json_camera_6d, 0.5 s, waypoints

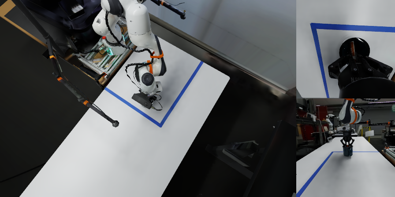R -3 -7 1293, -1 28 96, -84 -53 15, 17. Camera 1310, 0 -29 -96
{"arm": {"position": [-0.003, -0.007, 1.293], "rotation": [-0.547, 0.801, -0.242, -0.837, -0.526, 0.151], "gripper": 0.017}}

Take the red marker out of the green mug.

{"arm": {"position": [0.011, -0.041, 1.199], "rotation": [-0.542, 0.834, -0.103, -0.838, -0.525, 0.151], "gripper": 0.000}}
